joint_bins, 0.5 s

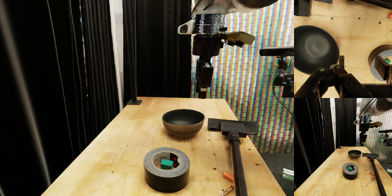R joints -1 -30 -3 -144 -3 117 -8, 395 -34 207, 4 -4 -100, -11 99 -5, 50. Camera 419 504 359, 26 -92 -30, -97 -26 -4

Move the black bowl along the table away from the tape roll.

122 154 133 124 106 159 132 158
